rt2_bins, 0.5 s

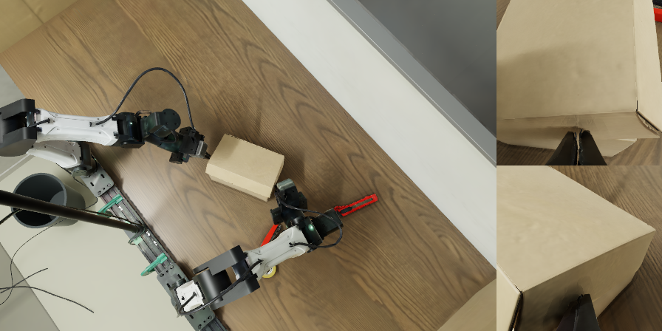R 400 -189 133, 23 85 -48, 96 -27 -1, 0. L 301 16 142, 45 -67 -59, -83 -55 -1, 0. Camera 215 -277 1225, 15 17 -97, 77 -64 0

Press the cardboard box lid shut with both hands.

0 126 127 105 127 128 128 255 125 126 103 129 127 128 255
